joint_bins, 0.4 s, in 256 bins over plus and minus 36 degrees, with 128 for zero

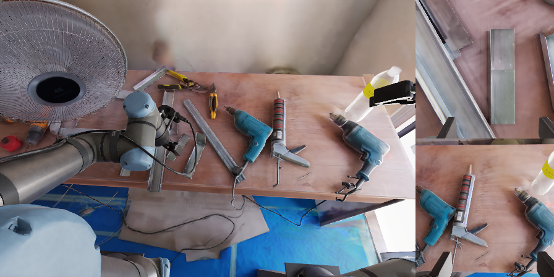R joints -73 -55 -111 -78 84 15, 376 -364 418, 47 1 -88, 0 -100 -1, 88. L joints -85 -94 -132 -38 88 31, 437 191 51, 12 -6 -99, -45 -89 0, 87. Camera 73 -3 764, 50 5 -86, 6 -100 -3

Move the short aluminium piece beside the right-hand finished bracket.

128 128 128 128 128 128 255 108 115 140 125 156 108 38
